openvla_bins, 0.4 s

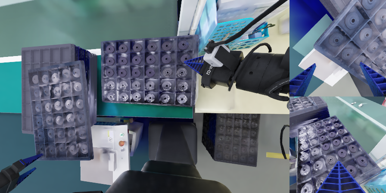R 142 -115 417, -67 -33 66, 39 -92 -6, 0. L -470 286 535, 26 -22 94, 57 -75 -33, 103. Camera 721, -20 1 -98

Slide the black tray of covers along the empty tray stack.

125 129 128 128 128 126 0 127 131 132 126 128 126 255
